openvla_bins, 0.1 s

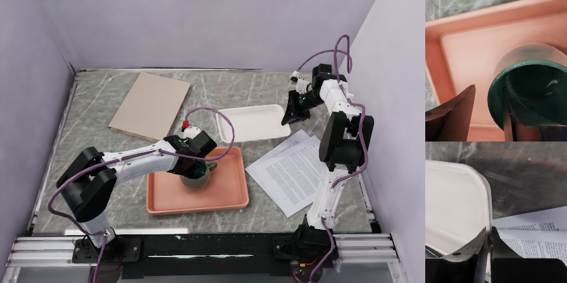R 262 -77 1065, -51 23 83, 86 13 49, 6. L -112 88 988, -18 0 98, 97 18 18, 35. Camera 966, 2 -52 -85

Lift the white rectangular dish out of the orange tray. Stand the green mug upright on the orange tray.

127 128 128 128 127 128 0 129 126 123 128 128 128 105
